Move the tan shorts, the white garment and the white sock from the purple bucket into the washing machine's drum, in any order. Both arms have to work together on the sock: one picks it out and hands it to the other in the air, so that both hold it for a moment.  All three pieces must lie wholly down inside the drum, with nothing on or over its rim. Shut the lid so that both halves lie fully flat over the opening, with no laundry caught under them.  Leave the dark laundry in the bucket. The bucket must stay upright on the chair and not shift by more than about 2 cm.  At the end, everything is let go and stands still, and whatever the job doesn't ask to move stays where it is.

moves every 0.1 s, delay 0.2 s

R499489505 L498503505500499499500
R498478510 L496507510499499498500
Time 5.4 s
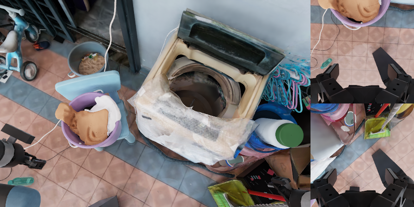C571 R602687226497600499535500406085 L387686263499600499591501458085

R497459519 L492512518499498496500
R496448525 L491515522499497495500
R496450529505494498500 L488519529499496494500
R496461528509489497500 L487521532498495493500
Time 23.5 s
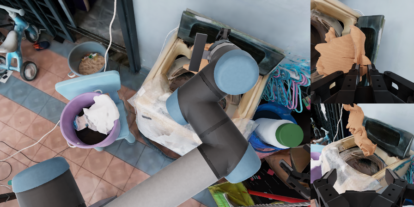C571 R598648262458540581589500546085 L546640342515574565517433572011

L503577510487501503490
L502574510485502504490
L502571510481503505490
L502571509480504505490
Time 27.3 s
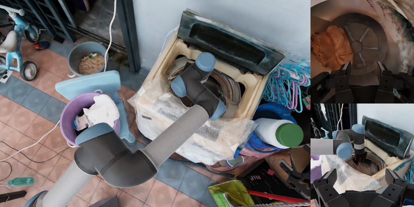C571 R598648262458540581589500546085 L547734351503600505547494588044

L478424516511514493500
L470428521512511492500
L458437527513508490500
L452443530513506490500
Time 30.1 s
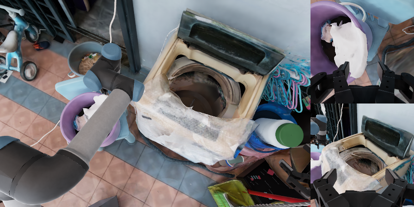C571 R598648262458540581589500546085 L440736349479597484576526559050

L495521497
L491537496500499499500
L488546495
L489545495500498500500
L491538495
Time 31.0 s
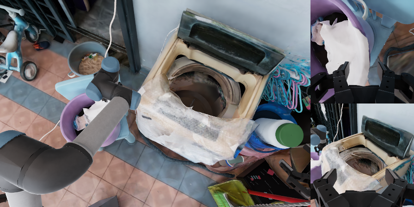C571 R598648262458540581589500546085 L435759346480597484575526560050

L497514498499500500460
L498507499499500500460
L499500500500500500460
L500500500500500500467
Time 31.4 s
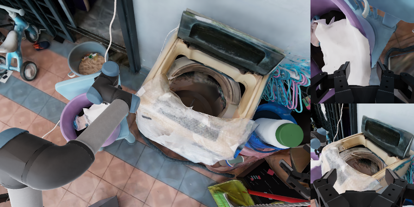C571 R598648262458540581589500546085 L434764345479596483575526560032

L500501499500500500477
L500502498499500500483
L499503498499500500487
L499502498499500500487
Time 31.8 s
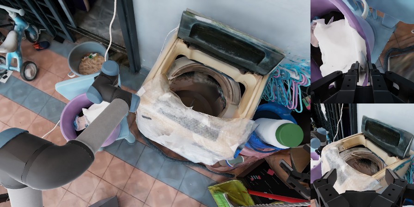C571 R598648262458540581589500546085 L434764346480597484575526560013

L499502498500500500488
L499502498
L499502498
L500502498
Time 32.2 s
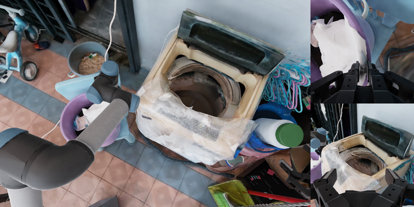C571 R598648262458540581589500546085 L434764346480597484576525560012

L499502498
L499502498
L499502498
L500502498
L499502498
L499502498
L500502498
L500502498
L499502498
L499502498
L499502498
L499502498
L499502498
L499502498
L497491496
L494480493
L492466492500499499490
L492458493
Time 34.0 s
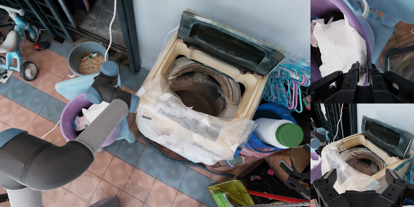C571 R598648262458540581589500546085 L433761345480597484575526560012

L493442495503497497490
L494431495505496496490
L494422496506494494490
L494421496506494494490
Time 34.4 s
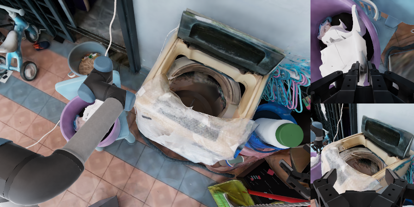C571 R598648262458540581589500546085 L430743343483598486574522563012

L494420496506494494490
L494420496506494495490
L494419496506494495490
L494419496506494494490
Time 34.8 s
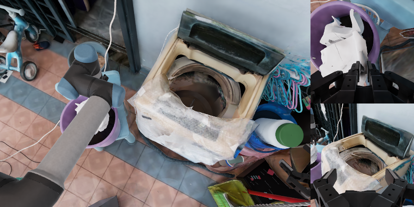C571 R598648262458540581589500546085 L428716341491599491571513570012

L494419496506495494490
L494419495506495494490
L494422495506495495490
L495425495506494495490
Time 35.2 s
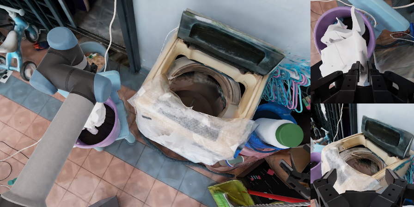C571 R598648262458540581589500546085 L426688340498600497566504575012

L496439497505495496490
L497451497504496496490
L498473498503498498490
L499486498
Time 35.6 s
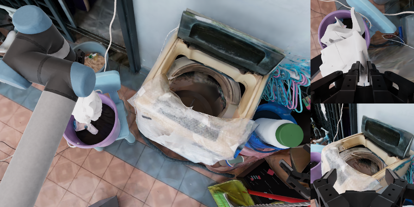C571 R598648262458540581589500546085 L424667339503600503562496579012

L500495499
L500496499
L500496499
L500496499
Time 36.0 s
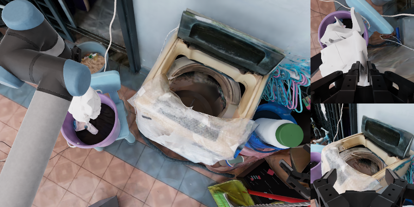C571 R598648262458540581589500546085 L424664338503600504561495579012

L500497499
L500498499
hold
hold
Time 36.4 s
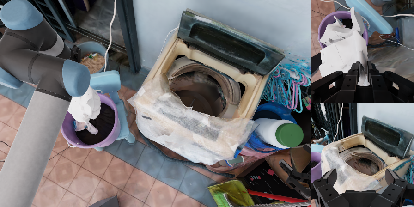C571 R598648262458540581589500546085 L424663338504600505561494579012

hold
hold
L511492498501499499490
L521484496501498499490
L538471492503495498490
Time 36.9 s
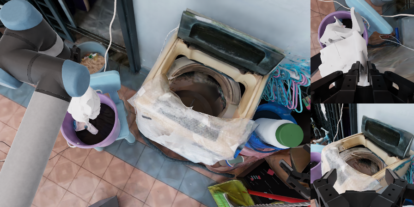C571 R598648262458540581589500546085 L424663338504600505561494579012

L547463489504494498490
L557456487506492497490
L559454487505492497490
L561453487506492497490
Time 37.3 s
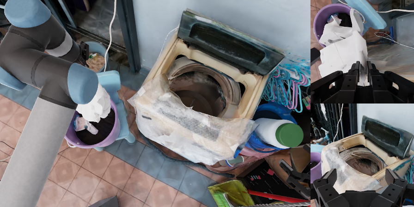C571 R598648262458540581589500546085 L440651334506599510555488583012

L560453487505492497490
L562456488506492497490
L562457489505492497490
L567466492507492497490
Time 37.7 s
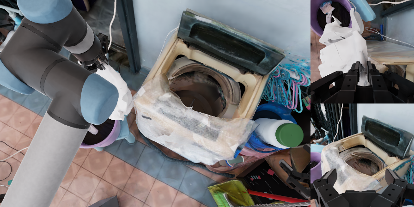C571 R598648262458540581589500546085 L462633329509598517545480587012

L571473495508492497490
L576487500510493497490
L577493504512494496490
L578502507513495496490
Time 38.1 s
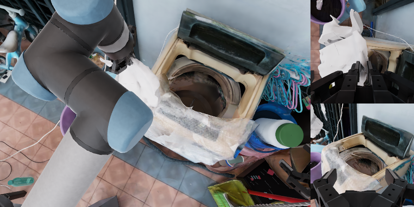C571 R598648262458540581589500546085 L487622326511595528535470589012

L578505508513495496490
L579509509513495497490
L579509510513494497490
L578513510514494497490
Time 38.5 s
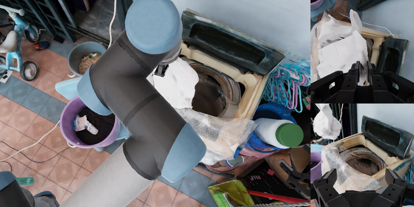C571 R598648262458540581589500546085 L514622328514589544527453584012

L576517511514494496490
L565536511509495497490
L555551513504497499490
L536569513497499501490
